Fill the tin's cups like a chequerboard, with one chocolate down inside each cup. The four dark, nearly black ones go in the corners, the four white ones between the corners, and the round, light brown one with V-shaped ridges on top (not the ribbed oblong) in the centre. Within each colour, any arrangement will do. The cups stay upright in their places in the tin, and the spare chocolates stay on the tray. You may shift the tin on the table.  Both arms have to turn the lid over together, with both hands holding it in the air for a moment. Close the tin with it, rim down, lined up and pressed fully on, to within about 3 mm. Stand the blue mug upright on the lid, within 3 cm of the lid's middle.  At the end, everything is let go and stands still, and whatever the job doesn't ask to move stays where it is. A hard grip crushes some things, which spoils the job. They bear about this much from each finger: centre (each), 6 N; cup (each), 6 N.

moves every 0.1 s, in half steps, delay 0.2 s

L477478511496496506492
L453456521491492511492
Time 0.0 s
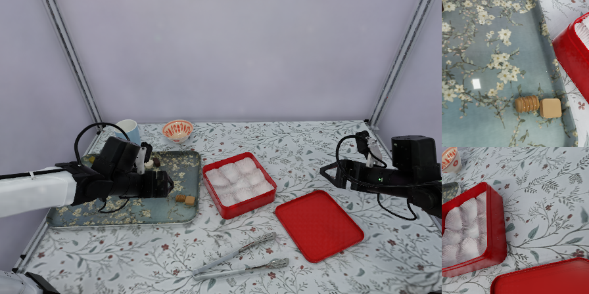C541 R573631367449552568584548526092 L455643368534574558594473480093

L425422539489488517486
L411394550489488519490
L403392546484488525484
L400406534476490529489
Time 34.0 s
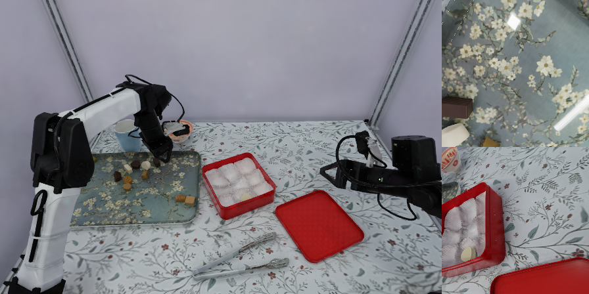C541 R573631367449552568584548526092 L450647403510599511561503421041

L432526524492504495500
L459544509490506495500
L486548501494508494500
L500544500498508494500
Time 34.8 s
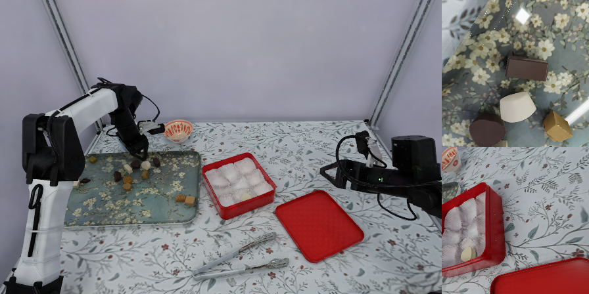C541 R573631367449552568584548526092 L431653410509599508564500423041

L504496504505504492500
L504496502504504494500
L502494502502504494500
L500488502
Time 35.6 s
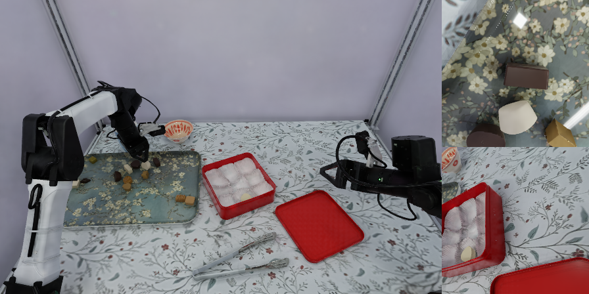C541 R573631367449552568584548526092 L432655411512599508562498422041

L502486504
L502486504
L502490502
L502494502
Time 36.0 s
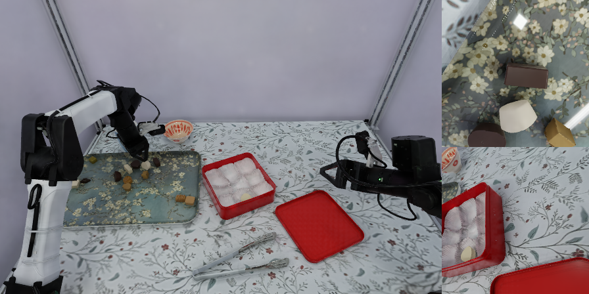C541 R573631367449552568584548526092 L432654411513599509562499421041

hold
hold
hold
hold
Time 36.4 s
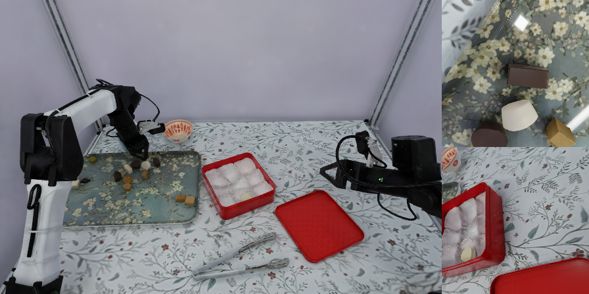C541 R573631367449552568584548526092 L432654411513599510562500421041

hold
L500502496
L500504498502520504500
L500504500503538508500
L500506502505560512500
L500508504507576516500
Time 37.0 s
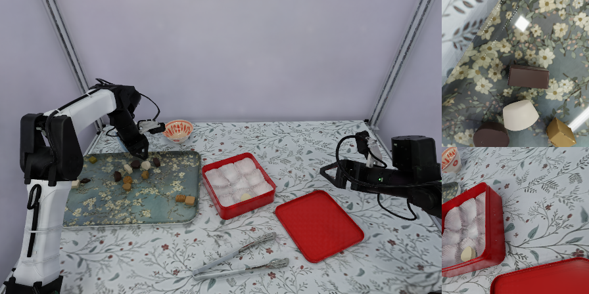C541 R573631367449552568584548526092 L432653411513599510560500420041

L496516502505584518500
L496530498503590522500
L498540496500592524500
L500550496498594526500
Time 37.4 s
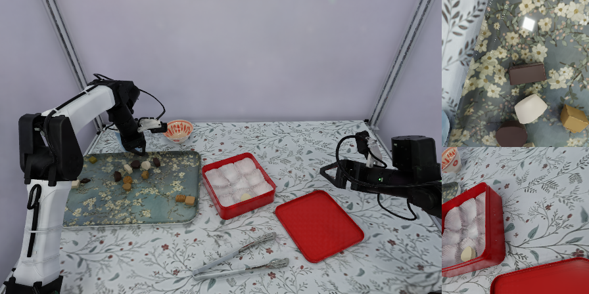C541 R573631367449552568584548526092 L432649413512598513532509406041

L500554496498592526495
L498558496496592526495
L496556496496584524500
L496556496497576522500
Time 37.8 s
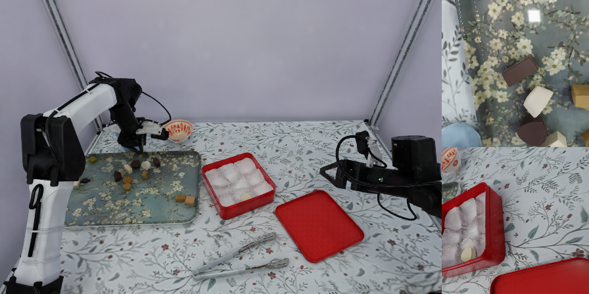C541 R573631367449552568584548526092 L432648414509598515490516402038

L498556496495562520500
L498556496495552518500
L500556496493536514500
L498554496491522511500
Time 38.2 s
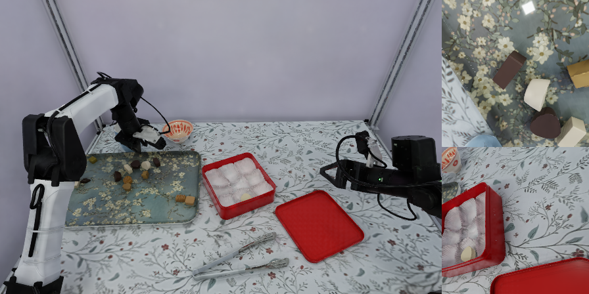C541 R573631367449552568584548526092 L432649414507599515457516411036

L498556496489512509500
L498556496490508507500
L498554496490506507500
L498552496490504507500
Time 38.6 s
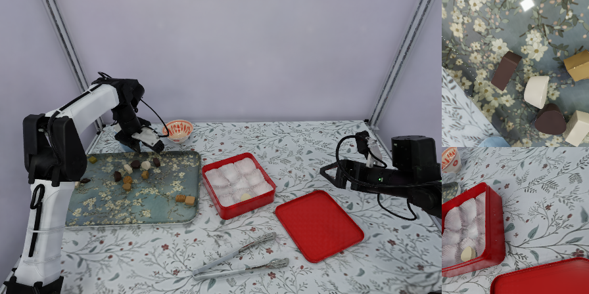C541 R573631367449552568584548526092 L432649414506599515448516416036

L498546496492504505500
L500530498496502504500
L500510500
hold
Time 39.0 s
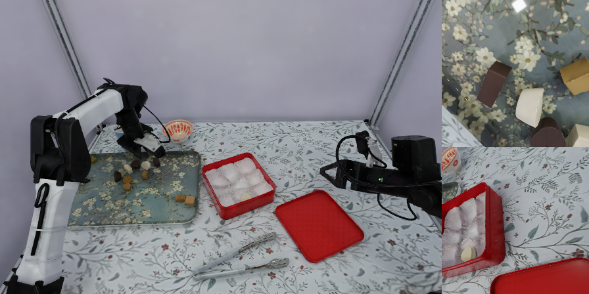C541 R573631367449552568584548526092 L432655414504599511446511417036

L498502496
L498500496
L498498496
L500494500
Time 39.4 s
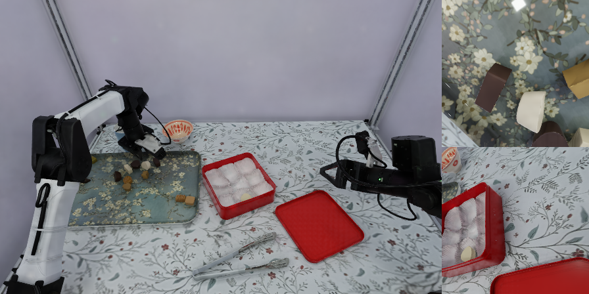C541 R573631367449552568584548526092 L432656414503599511445511417036

L500494500
L500490500
L500490500
L500492500
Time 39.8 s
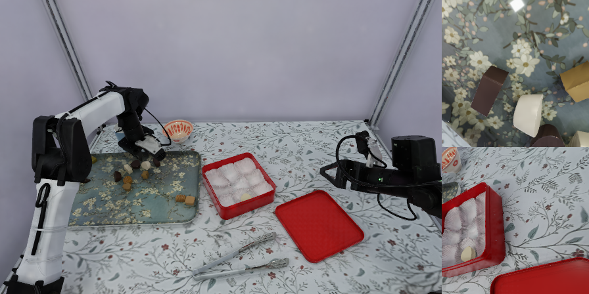C541 R573631367449552568584548526092 L432657414503599510445510417036

L500492500
L500492500
L500492500
L500492500
L500492500
L500492500
L500492500
L500496500
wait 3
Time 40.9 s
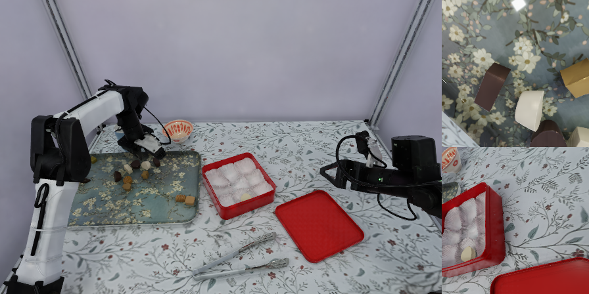C541 R573631367449552568584548526092 L432655414503599511445511417036

L500514498496500502500
L500524496492500501500
L500524496492500501500
L500534496490500501500
L500540496490500501500
L500546496488500503500
L500546496488500503500
L500550494488500503500
L500550494488500503500
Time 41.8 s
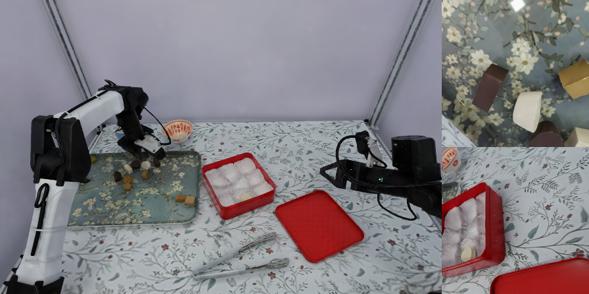C541 R573631367449552568584548526092 L432656413503599510445510417036

L500550494488500503500
L500550494486500503500
L500548494488500503500
L502540494490500501500
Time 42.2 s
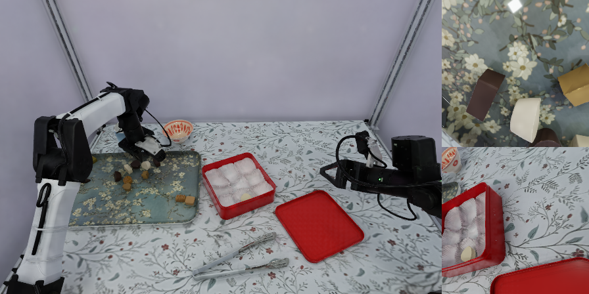C541 R573631367449552568584548526092 L432658413503600508445509417036

L502532494492500501500
L502530494492500501500
L500530494492500501495
L502530494492500501495
L502522496494500502495
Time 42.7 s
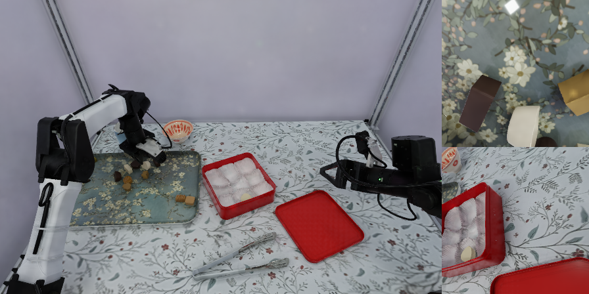C541 R573631367449552568584548526092 L432660413503600507445507417036

L502508500496500500495
L502496502500500500495
L500492502502500500495
L500496498500500500495
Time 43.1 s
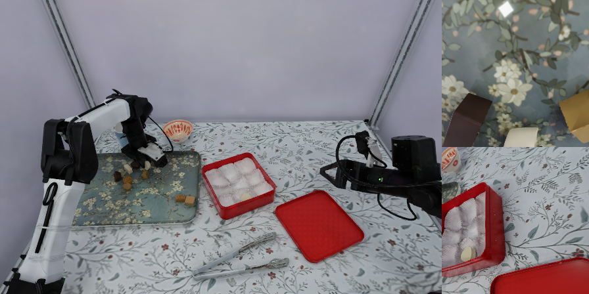C541 R573631367449552568584548526092 L432665413502600503445504417028

L500498498500500500495
L500498498500500500495
L500498498500500500495
L500498498500500500495
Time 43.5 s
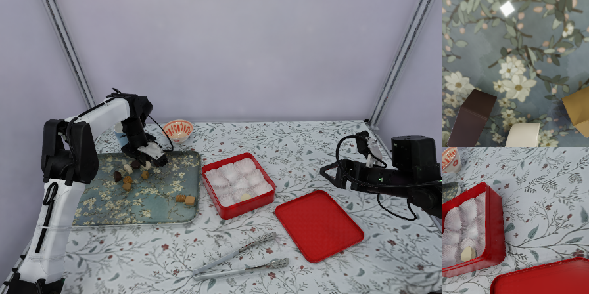C541 R573631367449552568584548526092 L432664413502600504445504417022

L500498498500500500495
L500498498500500500509
hold
hold
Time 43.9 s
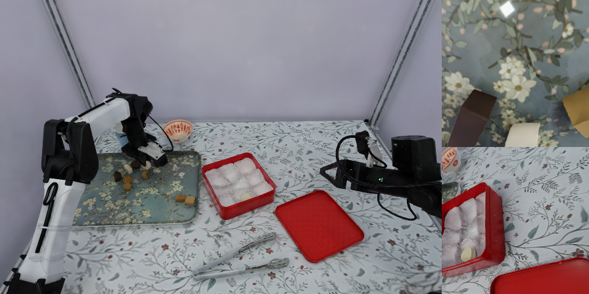C541 R573631367449552568584548526092 L432664413502600504445504417021

hold
L498496498500500500507
L498494498
L498492498
L500488498
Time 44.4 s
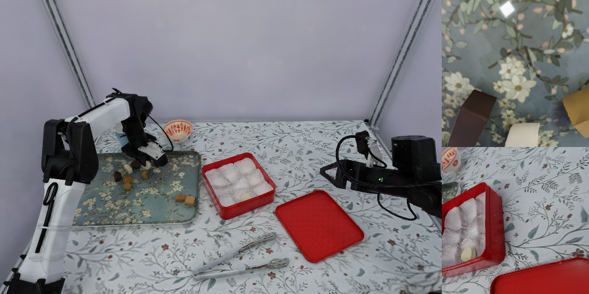C541 R573631367449552568584548526092 L432664413502600504445504417021

L500484498500500500505
L500480498
L500480498
L498480498
L500480500
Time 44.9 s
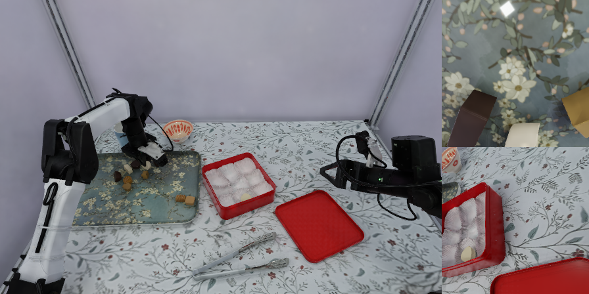C541 R573631367449552568584548526092 L432664413502600503445504417021

L500482504
L502480506
L501480508
L501480508
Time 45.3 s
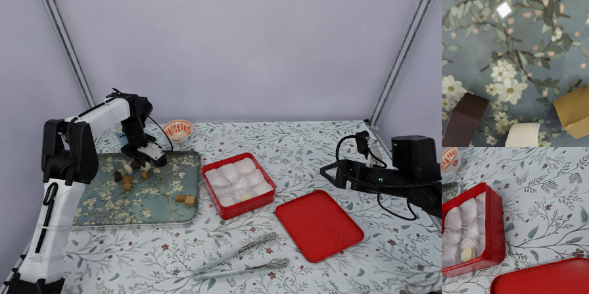C541 R573631367449552568584548526092 L432664412502600502445502417021

L501484510
L502492506
L500494504
L500496504
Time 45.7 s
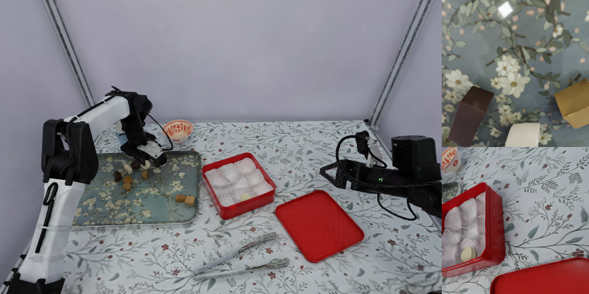C541 R573631367449552568584548526092 L432663412502600502445503417021

L500496504
L500496502
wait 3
L500462500504500498500
L498428500506500498500
L516408493508492497500
